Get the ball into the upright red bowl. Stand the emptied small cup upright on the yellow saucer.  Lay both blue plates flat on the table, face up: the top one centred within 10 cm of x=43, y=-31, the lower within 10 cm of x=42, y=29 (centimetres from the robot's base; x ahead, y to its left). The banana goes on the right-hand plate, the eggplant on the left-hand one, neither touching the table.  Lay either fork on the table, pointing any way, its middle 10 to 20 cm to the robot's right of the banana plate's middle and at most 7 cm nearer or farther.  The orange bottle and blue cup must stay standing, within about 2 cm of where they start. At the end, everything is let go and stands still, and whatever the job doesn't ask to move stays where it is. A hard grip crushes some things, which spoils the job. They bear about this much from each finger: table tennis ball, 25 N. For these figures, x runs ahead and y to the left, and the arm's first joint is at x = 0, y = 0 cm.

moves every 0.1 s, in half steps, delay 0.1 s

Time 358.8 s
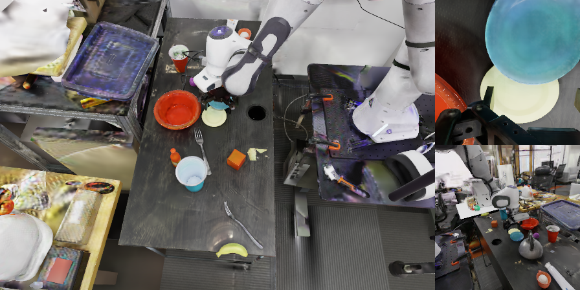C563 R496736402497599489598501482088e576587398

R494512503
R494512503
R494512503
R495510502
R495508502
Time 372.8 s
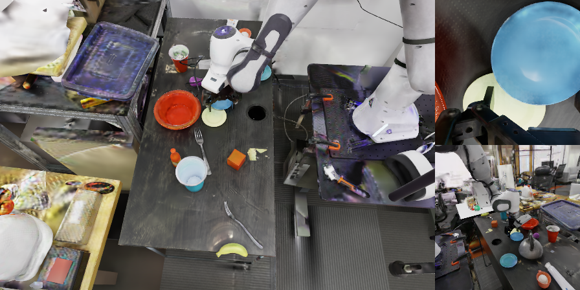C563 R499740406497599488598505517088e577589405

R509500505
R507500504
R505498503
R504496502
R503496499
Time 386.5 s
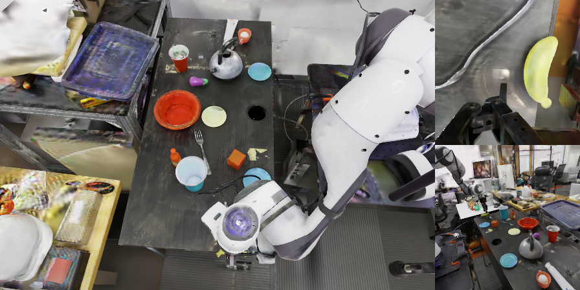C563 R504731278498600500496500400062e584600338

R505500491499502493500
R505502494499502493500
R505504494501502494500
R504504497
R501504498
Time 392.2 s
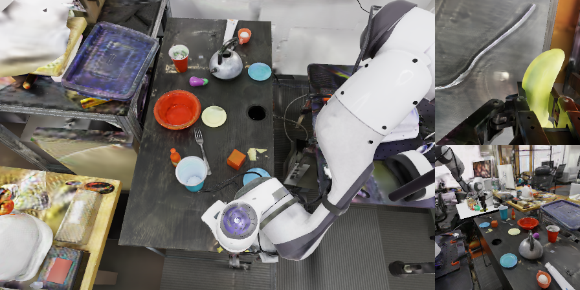C563 R507726278502600500498500400026e585597340

R497500496
R497500496
R497500496
R497500496
R496500498
R496500498
R506500519
R517500540
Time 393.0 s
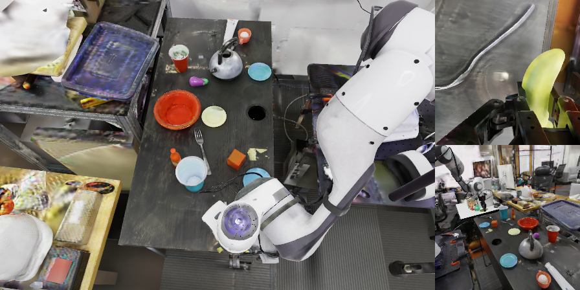C563 R507726278501600500497500400026e586596340

R540502584
R564498621
R585490654
R599482675
R605476685496494498490
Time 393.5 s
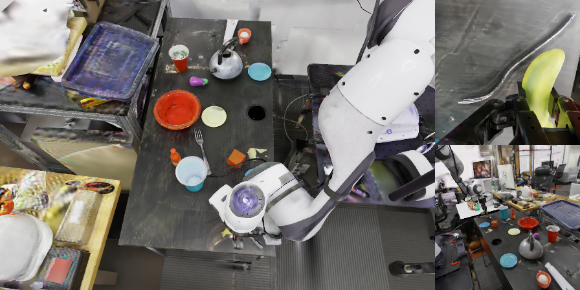C563 R511729293500600502495502400026e588591344

R608474688496494498490
R608474688496494498490
R604474686496494500490
R600476686496494500490
R593476685496494500490
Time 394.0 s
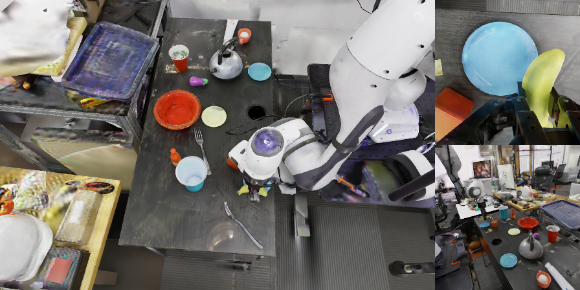C563 R525729325501600502495502400026e593578358

R587476684496494500490
R581478683496494500490
R572478683495494502490
R566480682496494503490
R557480682496494503490
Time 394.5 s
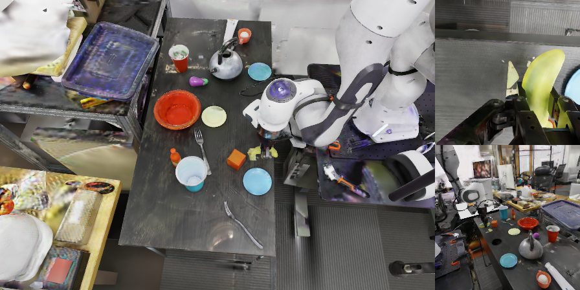C563 R537729360501600502495502400026e598570372

R551482680496494503490
R541482679495494502490
R532484678495496502490
R518484678496496503490
R509486678496496503490
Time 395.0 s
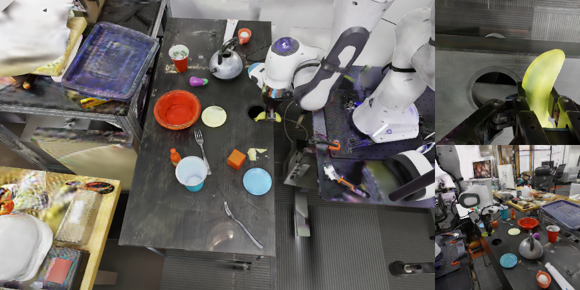C563 R543729395502600501496502400026e600568386

R499490677496496503490
R490494677496496503490
R484506679
R482516680495496497490
R480528665495496497490
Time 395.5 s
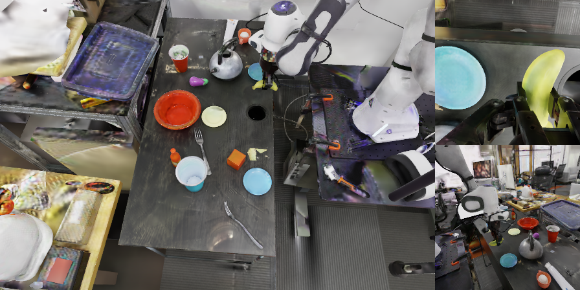C563 R542727430499600502496502400026e599569397

R477536650495496497490
R477544610495496497490
R479550575494496499490
R483548536492496498490
R487546511492496498490
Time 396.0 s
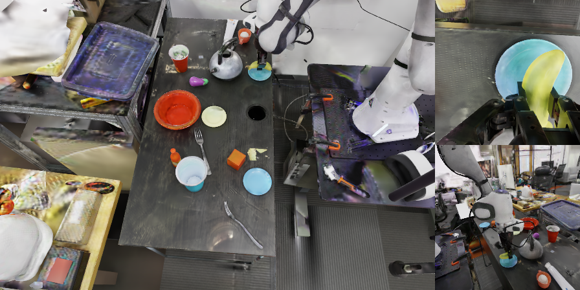C563 R539732455500600503496503400026e591576407

R499534493493496501490
R509522482493496501490
R510512485495496502490
R506502492
R505500494
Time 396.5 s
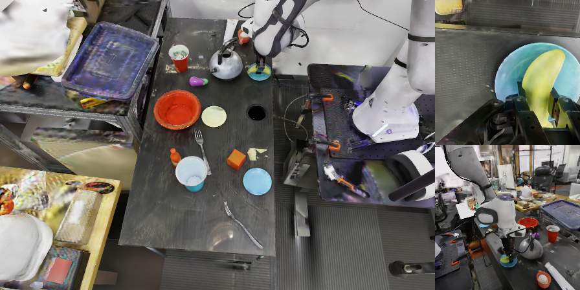C563 R539738455502600501497501400026e587580410

R505498496
R505498496497498505518
R505498496497498505518
R505498496498498504518
R506496497499498502511
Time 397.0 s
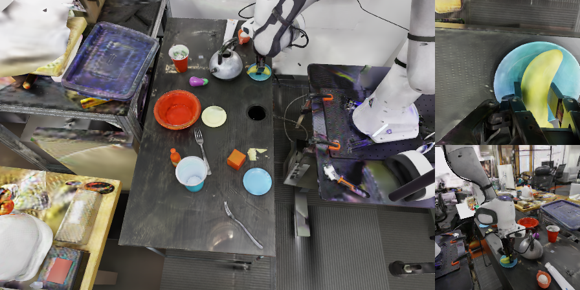C563 R540738455501600500497500400038e587580410

R503496495
R500494496
R500494496
R501494498
R500494500
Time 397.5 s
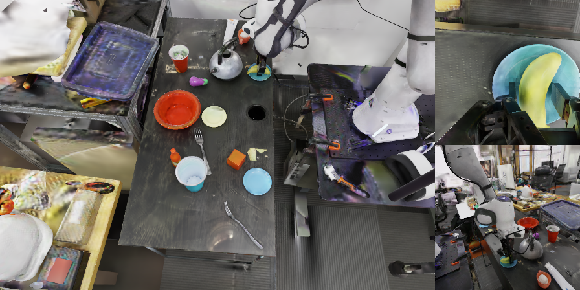C563 R540738454501600500498500400044e588580410

R500496500
hold
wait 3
R510478494
R517454489
R501418471499504497500
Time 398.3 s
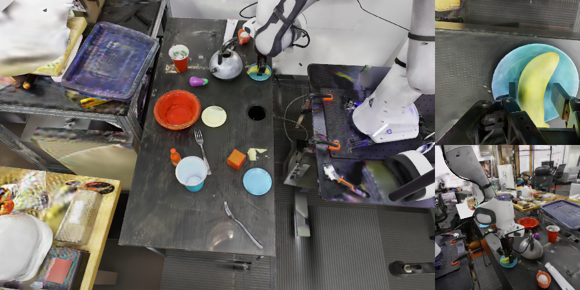C563 R540737454500600500498500400044e589579409

R484390456500504496500
R452384423499510493516
R429388398501514489516
R411412384500516487513
R398430384502518483500
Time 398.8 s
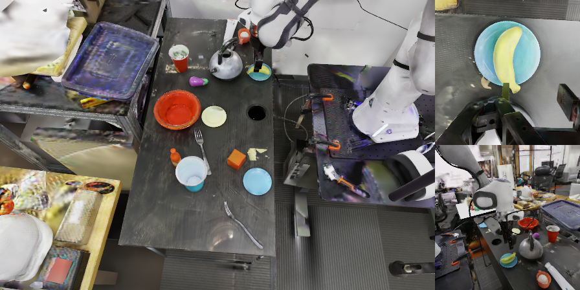C563 R533720444501600500495500400059e598571401

R380444409503520481500
R363450434506522480500
R347454473507524479500
R333462506507524477500
R326478541507522477500
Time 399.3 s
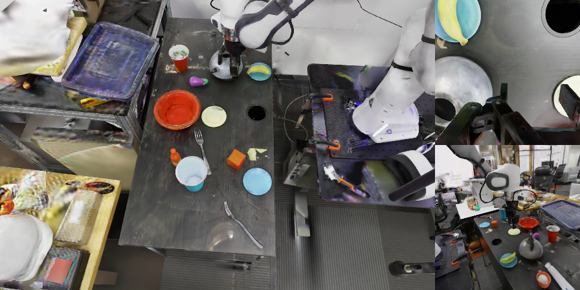C563 R511706426508600497484499401061e595571394

R323492564507520477500
R318534573507518479500
R317566576505518482500
R359576555504514484500
R387608541504512488500
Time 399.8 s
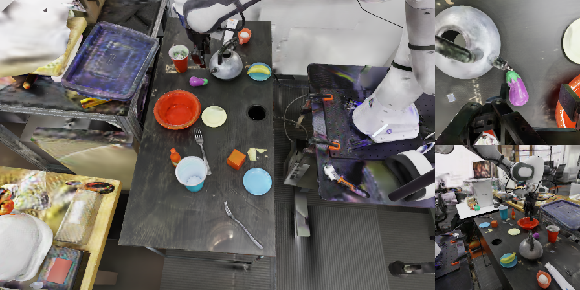C563 R484702435516599498475502403061e576587397

R410628526503510490500
R436632514502508492500
R455628508502508492500
R479602501502506492500
R497576494503506495500
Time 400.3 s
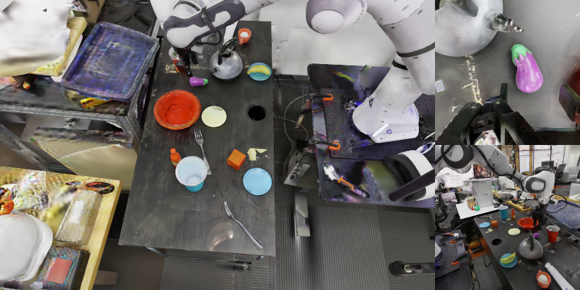C563 R472723440520598498472503404061e563609402

R497546492502506496500
R495526493503506499500
R491518495
R491516495
R493516496
R493516496
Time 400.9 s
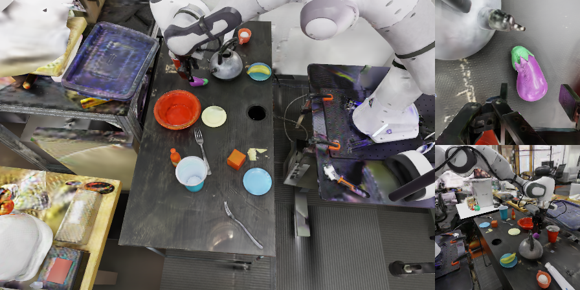C563 R473727440521598497472503404061e561613402

R493516496
R494516499
R495512502
R495506502
R496500503
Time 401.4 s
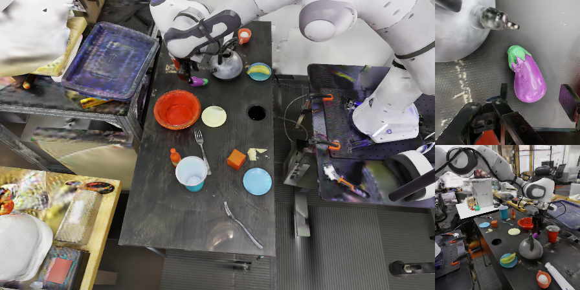C563 R472729439521598497469504405061e561614402

R498498504
R501496503
R504496502
R504498502
R505498503
R505498503
R504498502
R504498500
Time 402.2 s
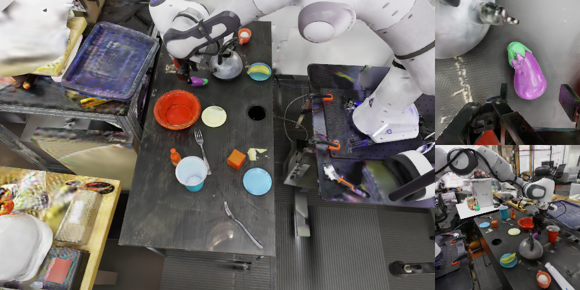C563 R471729439521598498470504405061e560615402

R504498500
R504498500
R502516501501496498500
R498534504501492498500
R501546503503490499500
R502554501502490501500
R497548501501492503500
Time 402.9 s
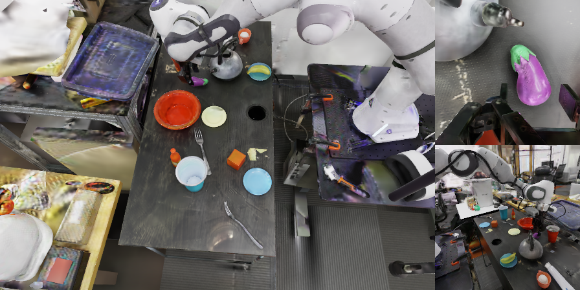C563 R473733440523597499471506404061e560616402

R493540501500492504500
R501528498498494504500
R509518496498494504500
R507510495498494504500
R505506494498494504500
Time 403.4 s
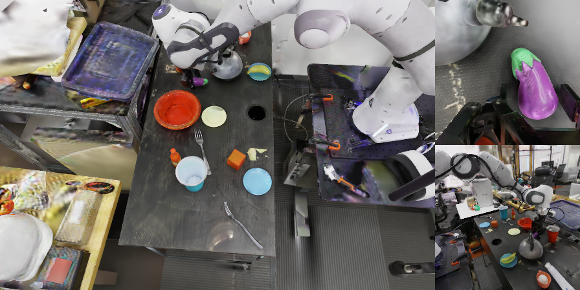C563 R474739440523597500472507404061e559619402

R503504495498494504500
R503502495498494504500
R502500496498496504460
R502500496498496504460
R503498495498496504460
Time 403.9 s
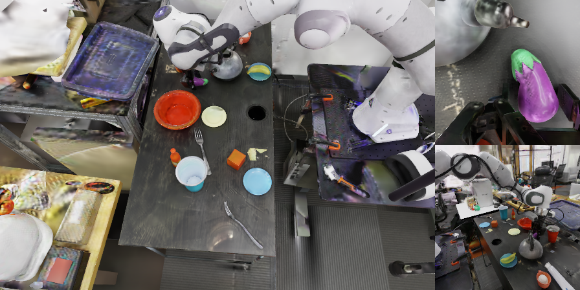C563 R474740439523597501473507404052e559619402

R503496495498498504460
R505492494498498504461e505482498
R505492494498498504463
R505494494497498501463
R505494494497498501463
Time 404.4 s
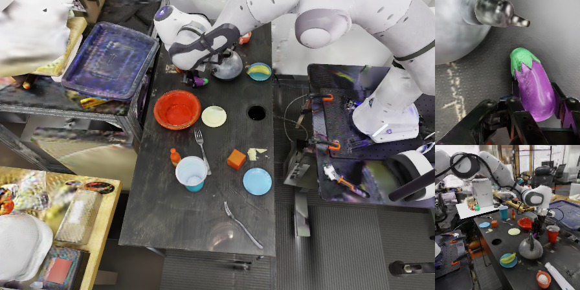C563 R474739439522598501474507404037e559618402

R504494493
R504494493
R504494493
R503494495
R502494496
R501496498
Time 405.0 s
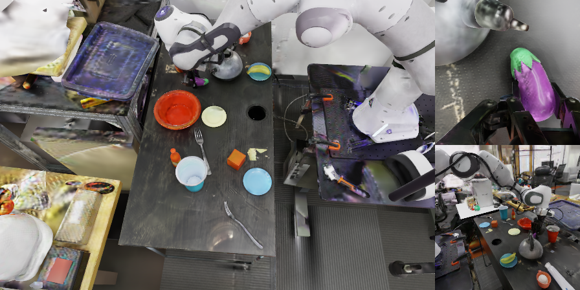C563 R475739439522598501475506403037e559617401

hold
hold
R505488496
R509474491
R500452491
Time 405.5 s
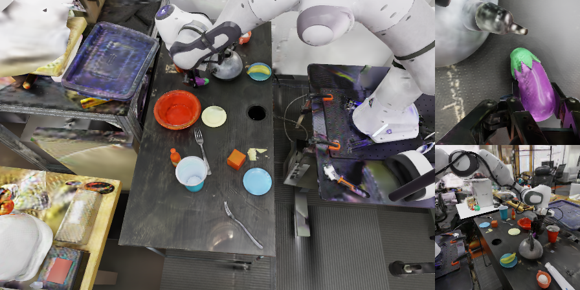C563 R475738439521598500475506403037e560616401

R488432489
R474428493
R468430497
R475454501
R482476504
